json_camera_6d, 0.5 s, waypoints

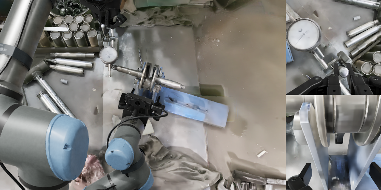R 13 -2 996, 25 -55 80, 95 29 -10, 88. L -125 -216 925, -22 53 82, -82 -56 14, 14. Camera 1048, 1 -31 -95
{"right": {"position": [0.013, -0.002, 0.996], "rotation": [0.179, -0.784, -0.594, 0.951, 0.292, -0.099], "gripper": 0.088}, "left": {"position": [-0.125, -0.216, 0.925], "rotation": [-0.535, 0.640, -0.551, -0.817, -0.559, 0.144], "gripper": 0.014}}

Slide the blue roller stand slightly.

{"right": {"position": [0.013, -0.004, 0.997], "rotation": [0.174, -0.785, -0.594, 0.954, 0.284, -0.096], "gripper": 0.047}, "left": {"position": [-0.125, -0.217, 0.925], "rotation": [-0.531, 0.616, -0.582, -0.816, -0.557, 0.155], "gripper": 0.000}}
